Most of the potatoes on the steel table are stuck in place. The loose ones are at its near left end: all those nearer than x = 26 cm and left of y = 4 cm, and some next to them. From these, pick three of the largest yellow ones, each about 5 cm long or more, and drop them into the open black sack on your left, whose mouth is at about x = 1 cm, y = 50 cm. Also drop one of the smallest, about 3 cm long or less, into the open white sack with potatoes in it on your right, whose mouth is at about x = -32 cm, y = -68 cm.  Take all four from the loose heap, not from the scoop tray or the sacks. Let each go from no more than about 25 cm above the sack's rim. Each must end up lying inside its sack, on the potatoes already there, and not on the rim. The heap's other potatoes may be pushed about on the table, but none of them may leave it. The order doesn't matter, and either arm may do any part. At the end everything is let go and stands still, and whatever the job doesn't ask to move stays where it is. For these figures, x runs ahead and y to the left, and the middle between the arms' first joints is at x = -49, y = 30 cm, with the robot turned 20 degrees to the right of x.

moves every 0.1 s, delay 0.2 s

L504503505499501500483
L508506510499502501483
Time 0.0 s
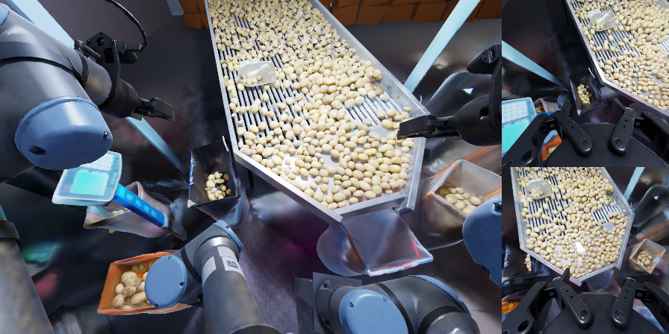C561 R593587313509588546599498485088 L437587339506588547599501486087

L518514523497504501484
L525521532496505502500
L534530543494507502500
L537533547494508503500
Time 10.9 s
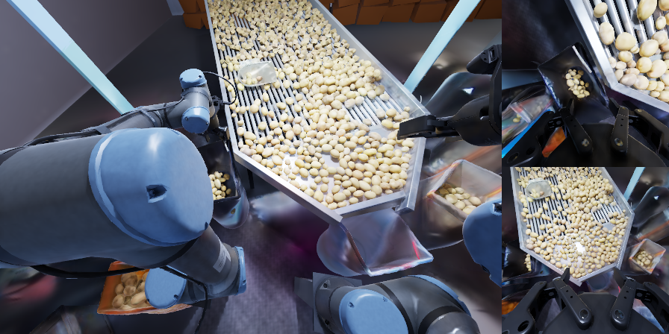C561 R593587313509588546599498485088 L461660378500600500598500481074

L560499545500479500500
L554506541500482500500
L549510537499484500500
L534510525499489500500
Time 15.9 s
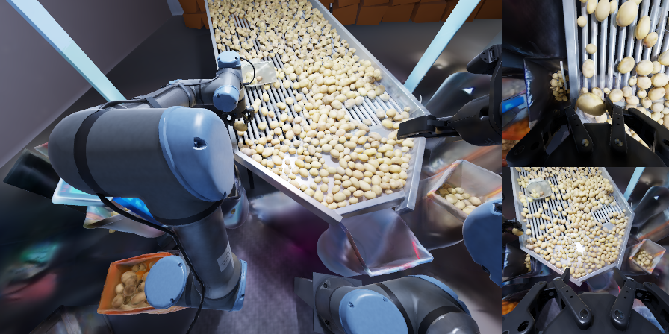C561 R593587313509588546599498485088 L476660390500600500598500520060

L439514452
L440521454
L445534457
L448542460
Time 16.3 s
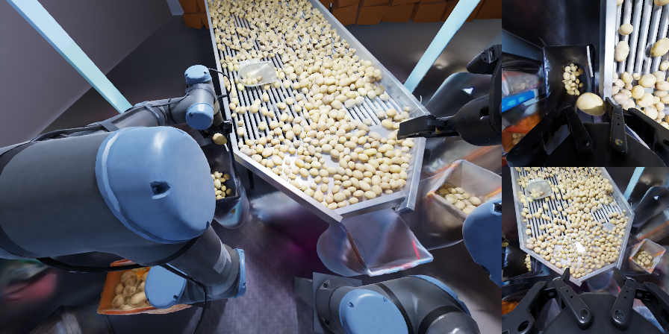C561 R593587313509588546599498485088 L454664372500600500598500520060

L456554466
L461560471
L474561479
L482556485
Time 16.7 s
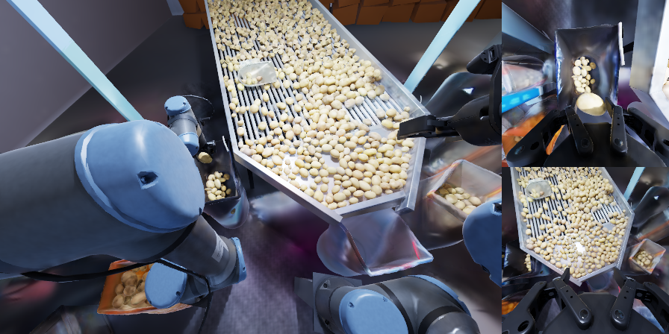C561 R593587313509588546599498485088 L436682359500600500598500520060

L491540492
L494527495
L498514498500500499520
L499509499499500499520
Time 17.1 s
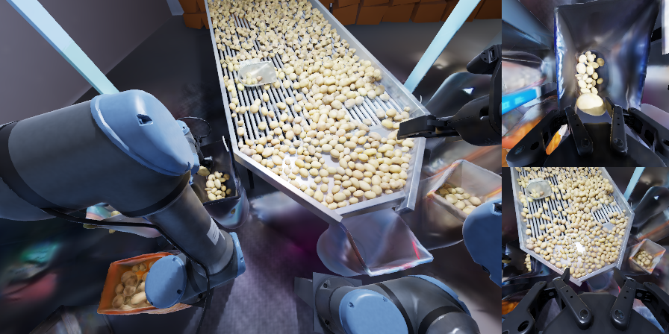C561 R593587313509588546599498485088 L431698355500600500598500520060

L500504500499500500520
L500502500500500500514
hold
hold
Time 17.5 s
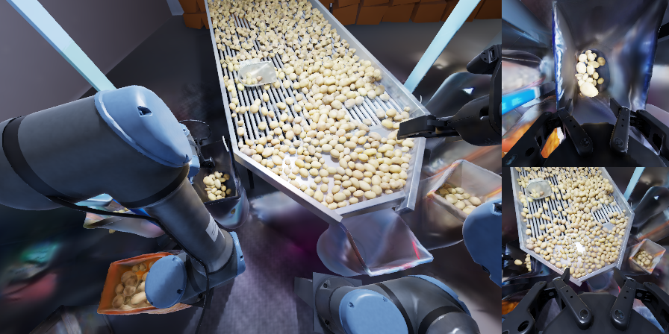C561 R593587313509588546599498485088 L431700355500600500598500520079

hold
hold
hold
L501493501500502500481
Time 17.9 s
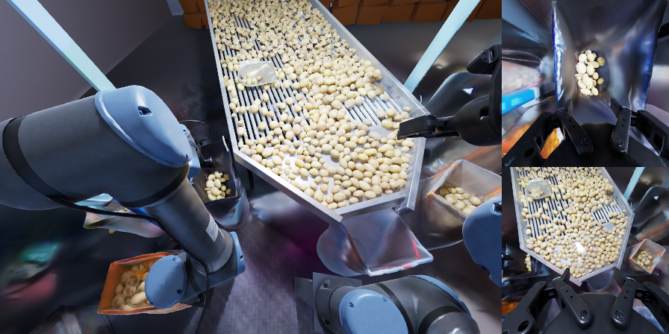C561 R593587313509588546599498485088 L431700355500600500598500520079

L503487502500504500481
L508470504500510500482
L513459506500514500500
L523445511500520500500
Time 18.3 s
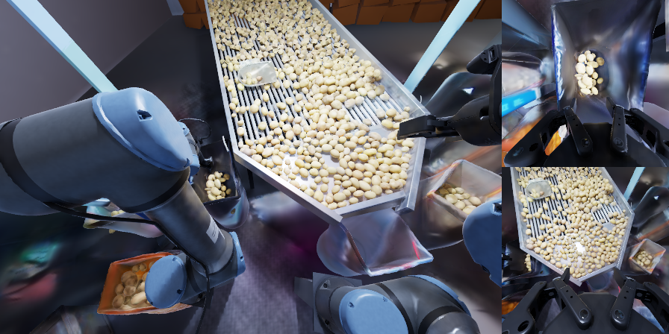C561 R593587313509588546599498485088 L432696355500600500599500515060

L530441515500522500500
L541443520500526500500
L546449523500528500500
L554459526500531500500
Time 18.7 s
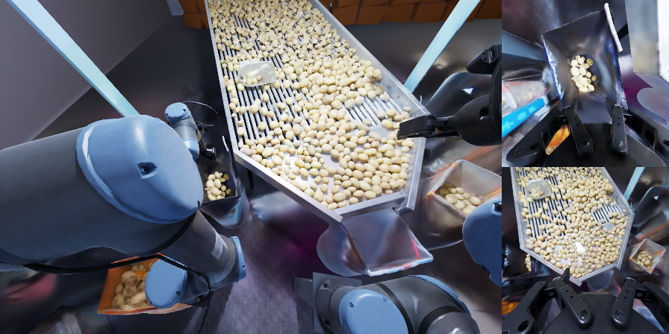C561 R593587313509588546599498485088 L442675361500600500599500487060

L556464527501532500500
L561474529501532500500
L563480530500532500500
L565489531499531500500
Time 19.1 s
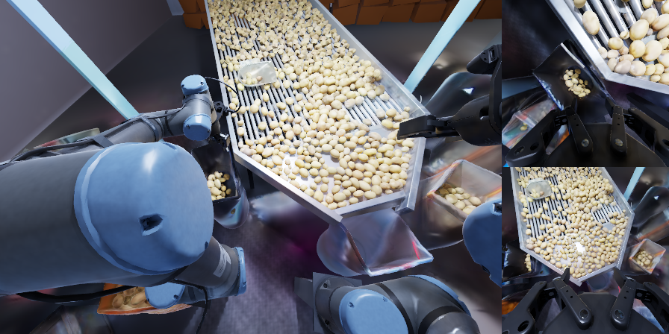C561 R593587313509588546599498485088 L463661370500600500586500449060

L565493531500530500500
L566500531500527500500
L566504531500526500500
L559510527499522500500
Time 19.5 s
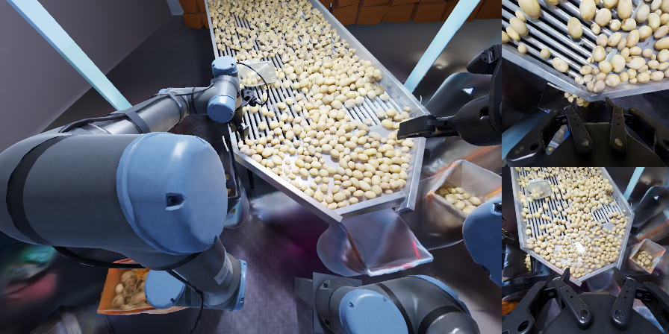C561 R593587313509588546599498485088 L487657382500600500561500421060

L551512523500519500500
L535511515500512500500
L524508510500509500500
L510504505500504500500
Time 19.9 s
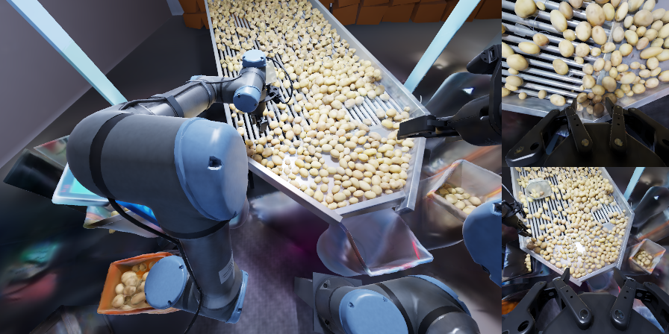C561 R593587313509588546599498485088 L506661391500600500539500408060

L505503502
L501501500
hold
hold
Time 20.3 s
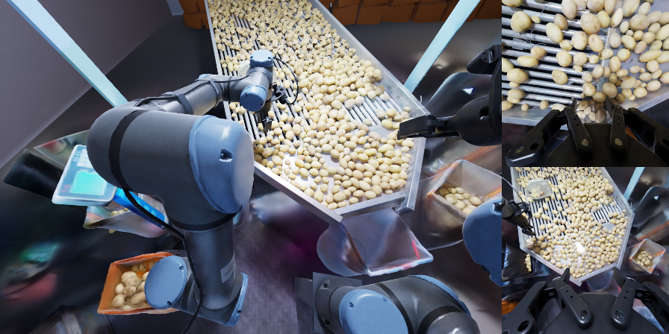C561 R593587313509588546599498485088 L509662392500600500536500407060

hold
L500506499500498500500
L499512499500496500500
L499527499500494500500
L498538500500494500500
L498541500499496500500
L498536499
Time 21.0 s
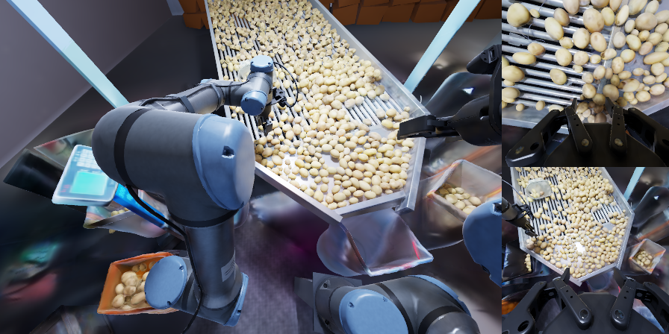C561 R593587313509588546599498485088 L509670392500600500542500409060

L499526499
L500520499
L500515500
L500514500
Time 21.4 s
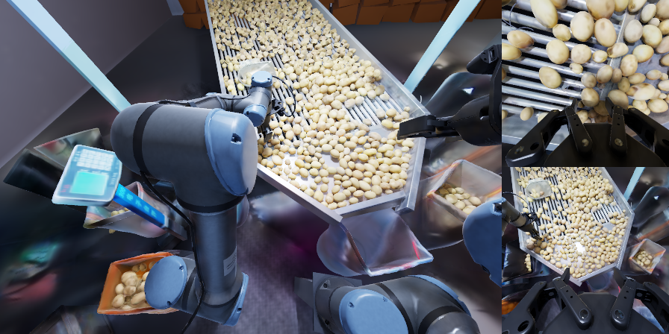C561 R593587313509588546599498485088 L508680392500600500543500410060

L499514499
L499514499
L499513499
L500510500
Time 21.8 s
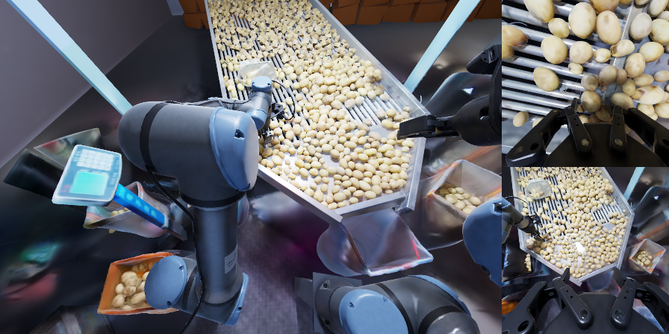C561 R593587313509588546599498485088 L508685392500600500543500410060

L500507500
L500504500
L499502499500500500492
L499501499500500500492
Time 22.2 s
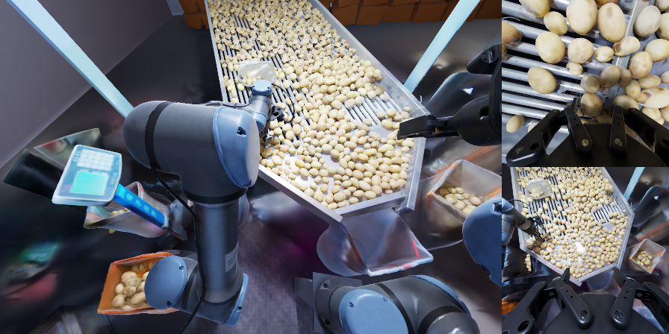C561 R593587313509588546599498485088 L508688392500600500543500410060

L499500499500500500460
L500499500500500500460
L500498500500500500460
L500498500500500500460
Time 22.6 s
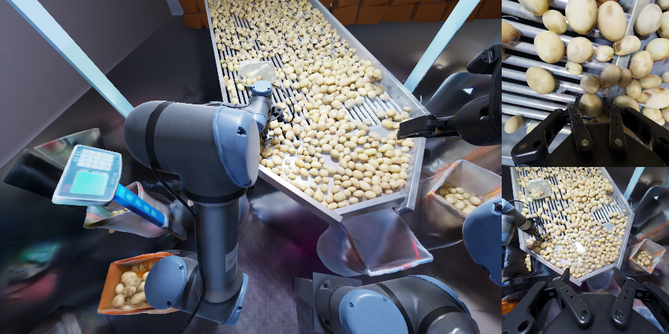C561 R593587313509588546599498485088 L508688392500600499543499410045

L500490501501500500460
L500482501501500500460
L500464501
L500452500
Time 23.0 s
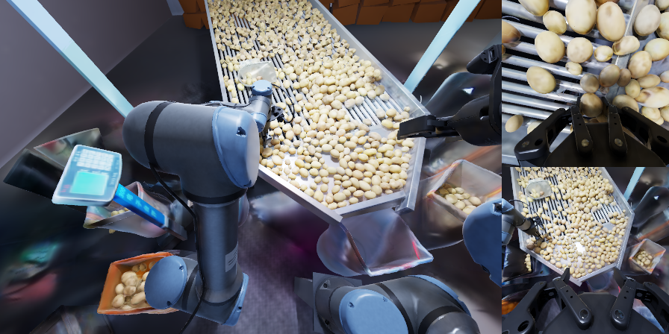C561 R593587313509588546599498485088 L508686392500600500543500410045

L500455500
L500468500
L500486501
L500493501
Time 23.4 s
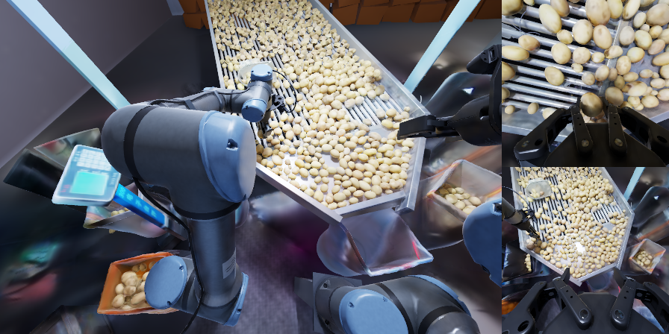C561 R593587313509588546599498485088 L508671392500600500543500410045

hold
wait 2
L497494499
L494489497
L480481491
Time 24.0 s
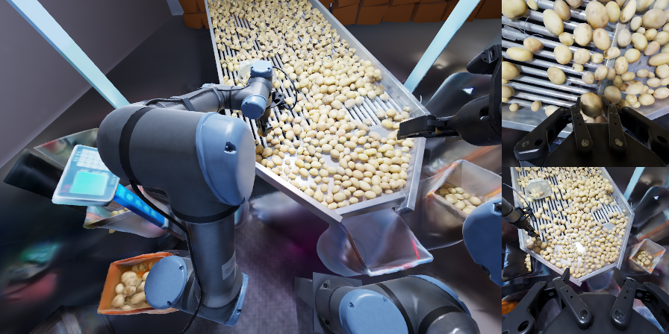C561 R593587313509588546599498485088 L508669392500600500543500410045

L469477485
L451477476
L443481471
L434490467
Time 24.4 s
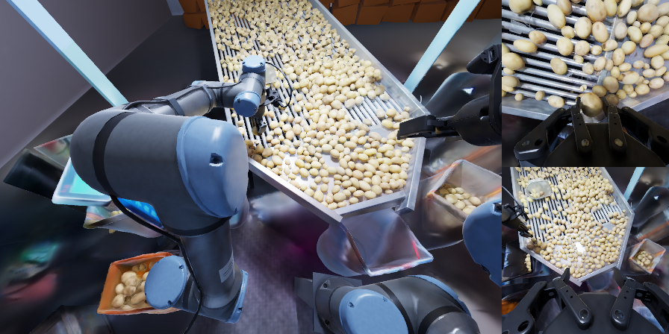C561 R593587313509588546599498485088 L498662387500600500543500410045

L433496468
L432506468
L433511468
L435521468
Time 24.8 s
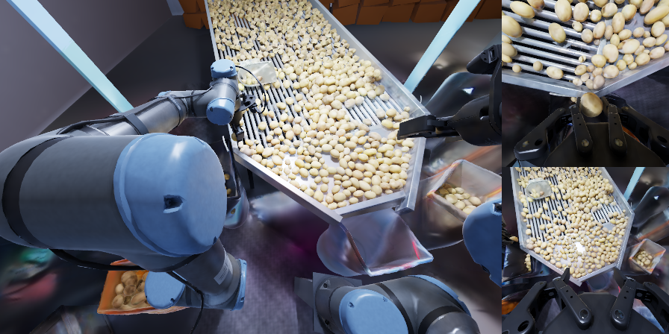C561 R593587313509588546599498485088 L473659375500600500543500410045

L437527469
L442537471
L445543473
L454553477
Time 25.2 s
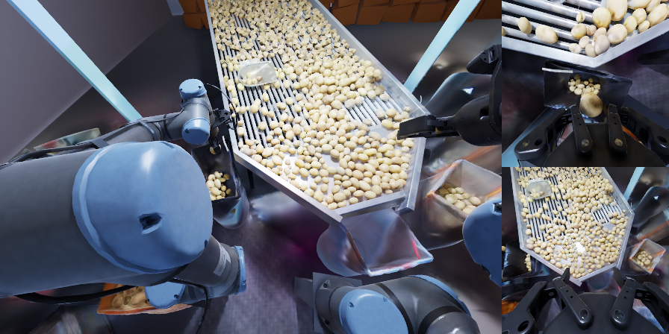C561 R593587313509588546599498485088 L450669364500600500543500410045

L459559480
L472557486
L480552489
L491536494
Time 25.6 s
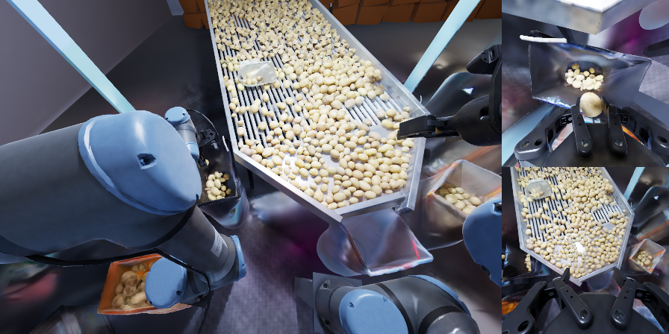C561 R593587313509588546599498485088 L434689357500600500543500410045

L495525496
L498513499499500500520
L499509499499500500520
L500504499500500500520
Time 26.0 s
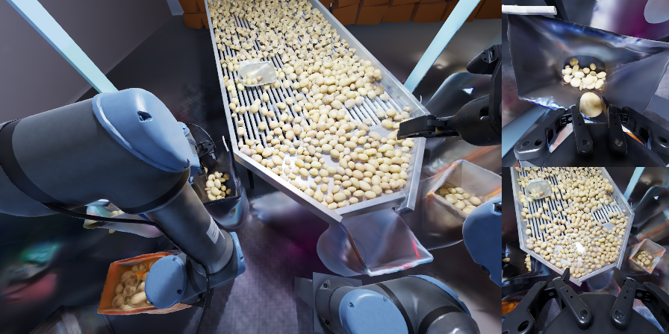C561 R593587313509588546599498485088 L431699355500600500543500410045

L501502499500500500514
hold
hold
hold
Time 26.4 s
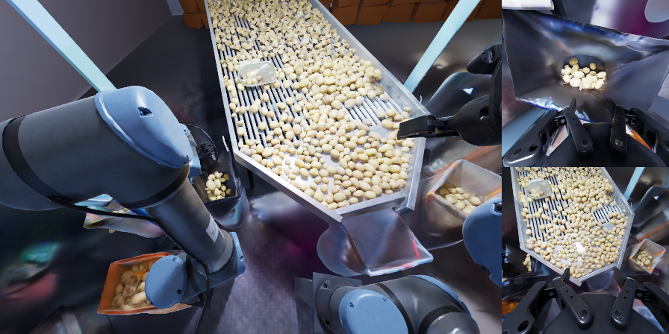C561 R593587313509588546599498485088 L431700355500600500543500410065

hold
hold
hold
hold
